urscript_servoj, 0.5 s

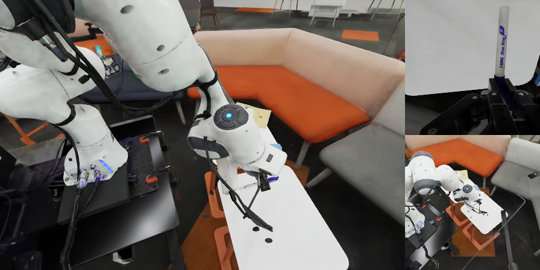R joints -59 34 25 -137 2 187 -29, 498 -280 185, 39 -2 -92, 23 97 8, 12. Camera 220 -542 738, 20 69 -69, 94 -34 -6
servoj([-1.0381, 0.5918, 0.4420, -2.3878, 0.0294, 3.2723, -0.5094])
rq_move(219)

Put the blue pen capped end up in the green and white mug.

servoj([-1.3418, 0.8147, 0.7599, -2.4358, -0.3060, 3.3073, -0.7692])
rq_move(255)
